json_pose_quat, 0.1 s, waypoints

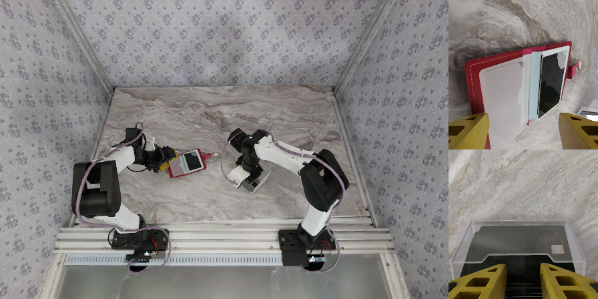R 226 -89 60, -5 6 -100, 71 71 0, 25. L 299 217 50, 27 -62 -73, 28 -68 68, 51. Camera -167 -1 955, 50 0 -87, 0 -100 0
{"right": {"position": [0.226, -0.089, 0.060], "rotation": [0.036, -0.383, -0.923, -0.017], "gripper": 0.025}, "left": {"position": [0.299, 0.217, 0.050], "rotation": [0.356, 0.913, 0.183, 0.075], "gripper": 0.051}}

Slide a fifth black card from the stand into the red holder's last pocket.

{"right": {"position": [0.227, -0.091, 0.060], "rotation": [0.038, -0.385, -0.922, -0.016], "gripper": 0.024}, "left": {"position": [0.287, 0.224, 0.054], "rotation": [0.358, 0.916, 0.168, 0.064], "gripper": 0.050}}
